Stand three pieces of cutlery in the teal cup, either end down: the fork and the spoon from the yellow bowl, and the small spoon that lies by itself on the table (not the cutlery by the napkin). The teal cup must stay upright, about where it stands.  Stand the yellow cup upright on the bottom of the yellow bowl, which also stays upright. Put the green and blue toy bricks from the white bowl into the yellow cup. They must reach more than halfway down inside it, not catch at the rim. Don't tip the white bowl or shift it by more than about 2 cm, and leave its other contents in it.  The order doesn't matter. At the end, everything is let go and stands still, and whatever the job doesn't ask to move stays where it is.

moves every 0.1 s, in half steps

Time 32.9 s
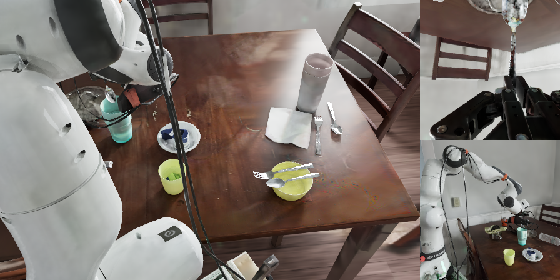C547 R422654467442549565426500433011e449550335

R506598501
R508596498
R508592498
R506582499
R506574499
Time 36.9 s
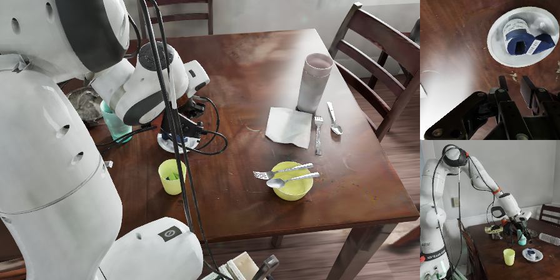C547 R484680441511589543403500525024e450550336

R552494459480530513500
R553494465482528512500
R566496466480532511500
R570502467478536509500
R558502476481530507500
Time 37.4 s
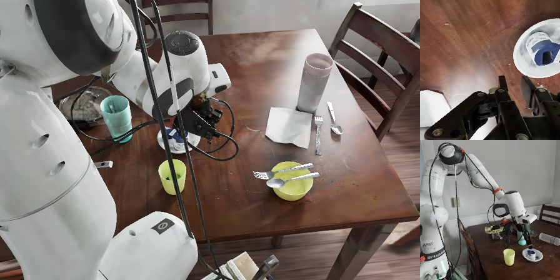C547 R496681433509595529409497541024e450550334

R563500481479532507500
R568500482477534508500
R561498488479530505500
R573498487479532507500
R580500483478534511500
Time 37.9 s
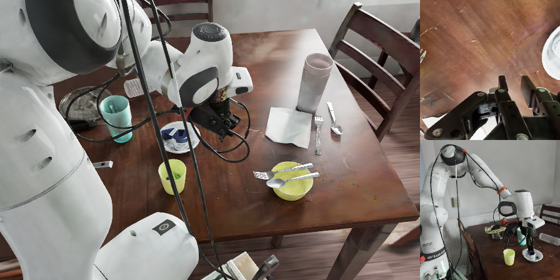C547 R506682429507599516416497555024e449552338

R574498484482530510500
R582498482480532511500
R584498482479534515500
R571498487482532512500
R577500488480532513500
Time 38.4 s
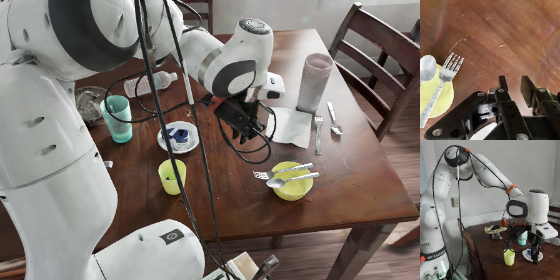C547 R522684422496600502429496570024e455557346

R577504486479534515500
R568504490481532515500
R576506490481532515500
R580508489481534517500
R572506493483532514500
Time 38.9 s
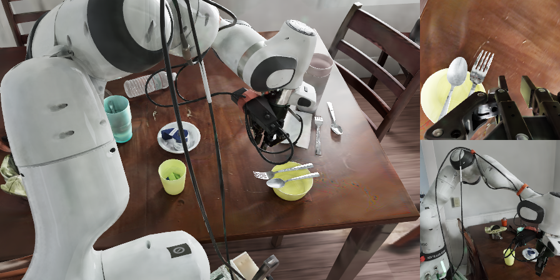C547 R534685417485599493441496580024e463562354

R578508490483532516500
R582510489483532516500
R580510489484532518500
R586512488484532518500
R587516487484530518500
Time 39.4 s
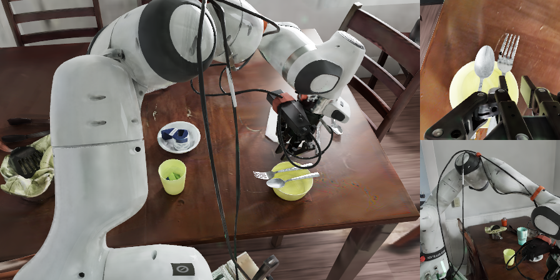C547 R550688411468594489457496590024e479572361

R584516490485528516500
R563512497486522512500
R552514502487518507500
R543514506489516505500
R537512508488514503500
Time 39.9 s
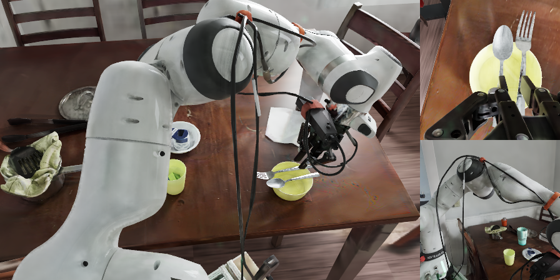C547 R561692407459590489466496594024e492581363

R534510504490514502500
R530508503490512502500
R526504504492512502500
R522502505492510500500
R518502508492510500500
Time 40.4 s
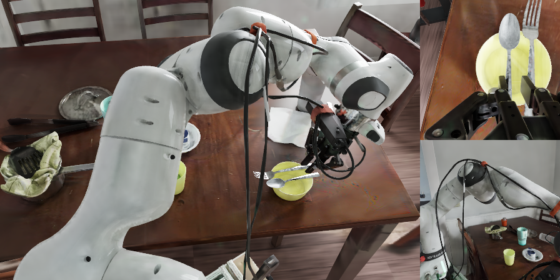C547 R566695406456589489469497595024e498586364

R516504506491510498500
R516506506493508498500
R512502507493508498500
R508498508493508498500
R506494509493508498500
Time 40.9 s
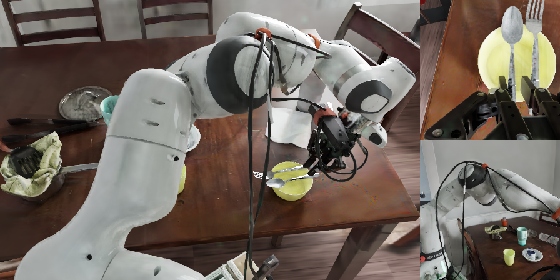C547 R568697406456589488469497595024e500588364

R504490507493508498500
R504490507493508498500
R504490507493508498500
R503492505495506497500
R504496501
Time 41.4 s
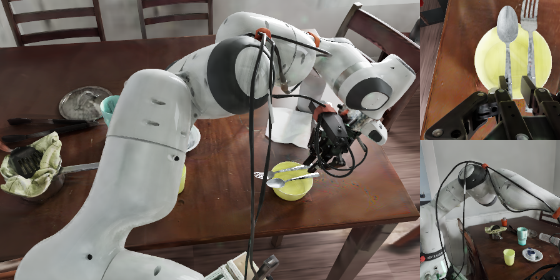C547 R568696407456589489472499596024e500588364

R503498497
R503500495
R501500494
R501500494
hold
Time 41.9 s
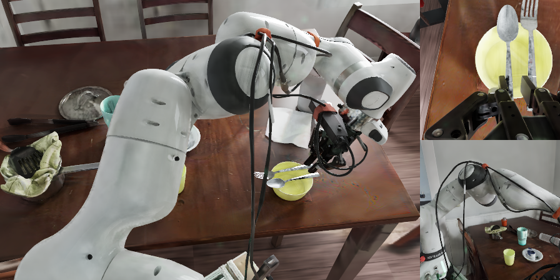C547 R568696407456589488473500596024e500589364

hold
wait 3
R500526508
R503554514500502500500
R499568513
R500576510
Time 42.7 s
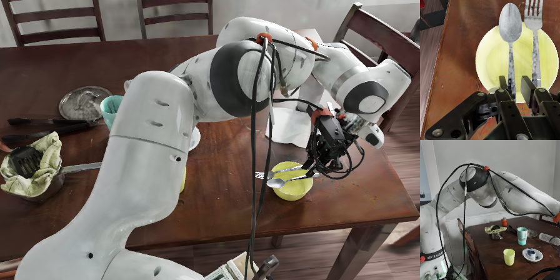C547 R567701406455588486472502596024e501591364

R502560510
R502540510505502497500
R505520511507502496500
R505510511507502496500
R504506509507504496500
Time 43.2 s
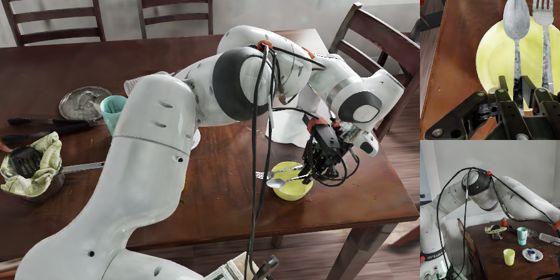C547 R566707405455588484472503596024e501594366

R502506508507504496500
R502508508507504496476
R502508508507504496476
R501508506507504496480
R501508506507504496489
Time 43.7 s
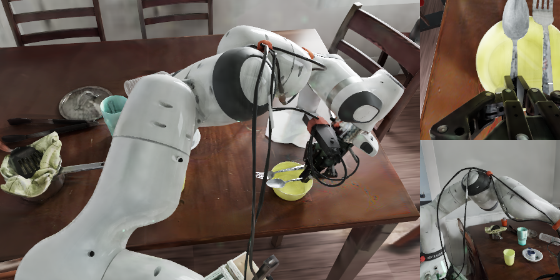C547 R566707405455588484472503596011e501594366

R499496506507502496489
R499484506507502496489
R488460509509496494490
R474438512509492494490
R447422521512480489490
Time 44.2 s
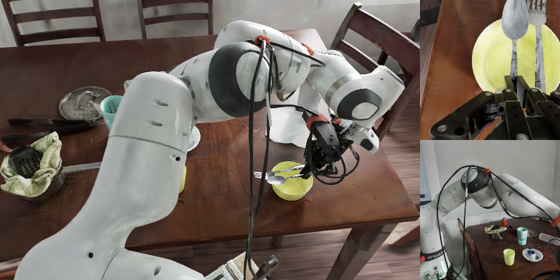C547 R566703408458590487472501596011e498590365

R426414524513472485490
R409426522514464480490
R399440518514462480490
R409456507512464483490
R413462504512464483490
